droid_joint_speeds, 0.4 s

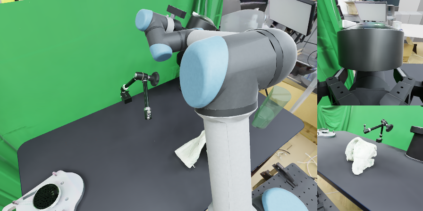R joints -189 -58 79 -141 -151 56, 717 -199 361, 10 -90 -42, -99 -11 1, 85. Camera 57 334 748, 60 -32 -73, -47 -88 0

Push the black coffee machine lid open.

[0.18, -0.09, 0.10, 0.28, -0.08, 0.33, 0.00]
